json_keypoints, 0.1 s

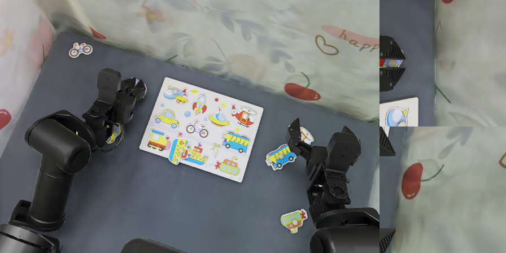R 487 -234 137, 81 12 -57, 14 -99 -1, 108. L 474 254 25, 70 0 -71, 0 -100 -1, 12. Camera 173 -3 1015, 23 7 -97, 31 -95 0
{"right": {"points": [389.7, -248.2, 205.1, 478.5, -170.7, 137.3, 496.1, -297.3, 136.1]}, "left": {"points": [389.8, 254.0, 110.0, 474.0, 238.3, 24.4, 474.0, 270.7, 24.7]}}

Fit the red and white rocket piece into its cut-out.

{"left": {"points": [391.6, 243.4, 135.3, 475.1, 224.4, 50.7, 477.3, 244.3, 50.7]}}
